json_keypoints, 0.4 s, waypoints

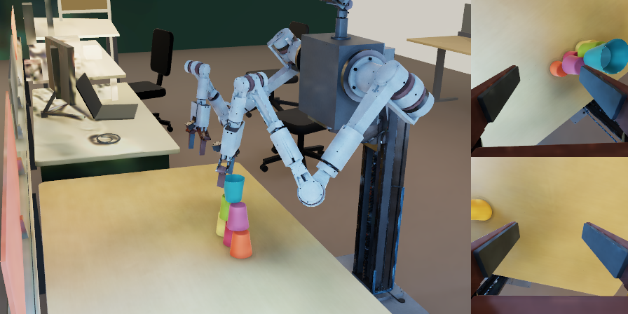R 428 -298 228, 14 3 -99, 23 -97 0, 77. L 473 175 302, 8 -24 -97, -60 -79 15, 74. Camera 982 1678 954, -32 -88 -34, -94 34 0
{"right": {"points": [411.8, -301.7, 346.8, 417.1, -250.5, 227.9, 439.6, -345.1, 228.0]}, "left": {"points": [463.5, 203.4, 418.0, 444.7, 137.6, 308.8, 501.2, 211.7, 295.0]}}

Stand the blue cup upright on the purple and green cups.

{"right": {"points": [411.7, -301.4, 346.7, 417.1, -250.0, 227.8, 439.6, -345.5, 228.0]}, "left": {"points": [468.9, 215.8, 417.5, 448.9, 148.5, 308.6, 507.7, 225.5, 294.2]}}
